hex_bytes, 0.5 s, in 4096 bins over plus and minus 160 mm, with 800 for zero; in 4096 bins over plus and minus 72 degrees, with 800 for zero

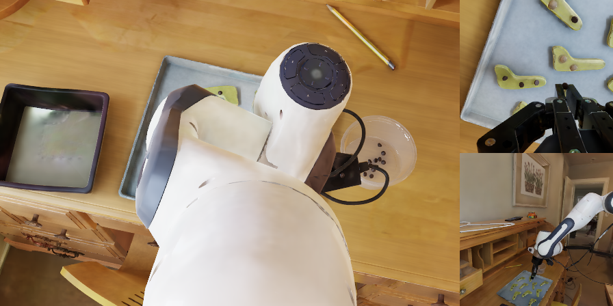R 56 785 323, -6 98 21, -97 -1 -25, 5. Camera 843, 0 93 36, 100 0 0

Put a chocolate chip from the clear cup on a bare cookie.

82D8F8977804801809FF3
